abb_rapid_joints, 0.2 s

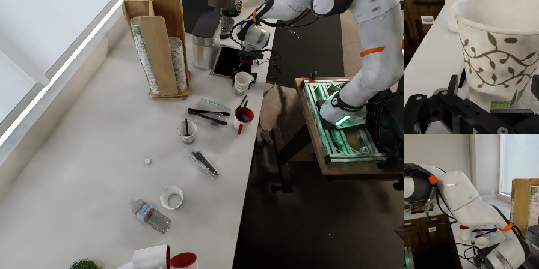R joints -44 49 -2 -104 56 93 21, 471 -174 30, 25 92 -31, 96 -27 0, 87. Camera 695 539 857, 0 -45 -89, -100 1 0
MoveAbsJ [-44.2,49.0,-1.5,-103.9,56.5,92.8,21.5], vmax, fine, tool0;
g_MoveTo 87.5;

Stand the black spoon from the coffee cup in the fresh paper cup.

MoveAbsJ [-44.5,48.8,-1.9,-103.4,55.9,92.2,22.2], vmax, fine, tool0;
g_MoveTo 87.7;
